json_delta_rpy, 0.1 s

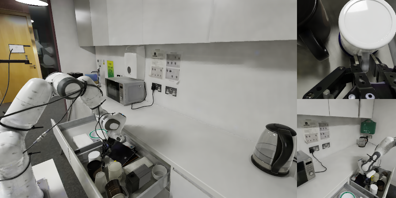R 438 96 -157, -49 9 -87, 17 98 1, 23. Camera 82 -775 580, 64 70 -31, 74 -67 2

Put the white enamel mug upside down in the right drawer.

{"arm": {"position": {"x": 0.5, "y": -0.6, "z": 4.2}, "rotation": {"roll": 0.0, "pitch": 0.1, "yaw": 0.0}, "grip": 0.44}}
